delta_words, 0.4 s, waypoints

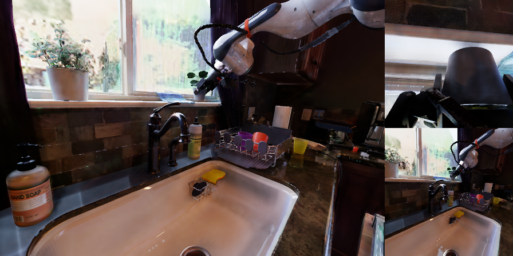R 39 -12 893, -55 71 44, -61 2 -79, 78. Camera 315, 1 21 98, 100 -6 0

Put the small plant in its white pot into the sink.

R right 33 up 2 near 85 tipnear 1 ccw 13 close 40
